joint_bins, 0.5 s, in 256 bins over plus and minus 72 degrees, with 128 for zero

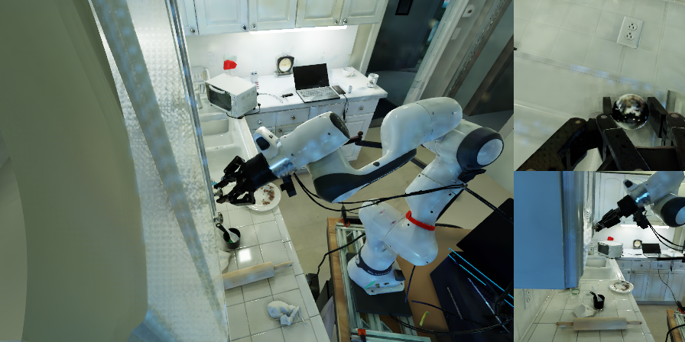R joints 39 -38 -27 -135 -36 152 5, 553 73 520, 80 11 -59, -32 91 -27, 35. Camera 419 492 1012, 6 -72 -69, -100 -9 0

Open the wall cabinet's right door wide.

138 85 113 121 138 100 82 1
